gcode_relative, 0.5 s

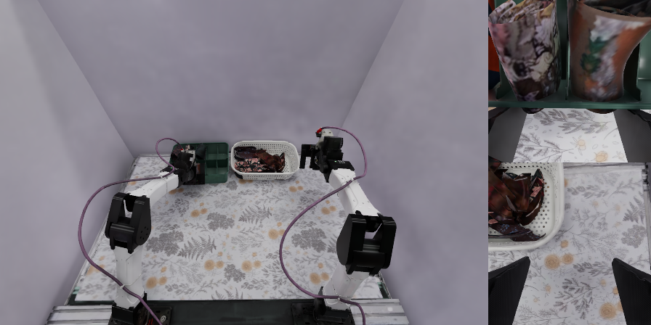R 522 -352 204, 82 -5 -56, -6 -100 0, 92. L 539 206 56, 66 3 -75, 3 -100 -1, 92. Camera -59 -36 854, 67 -2 -74, -2 -100 0

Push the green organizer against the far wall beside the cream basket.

T2 G91 G1 X6.9 Y0.2 Z-1.1 A-0.2 B0.1 C-0.1 S92.5
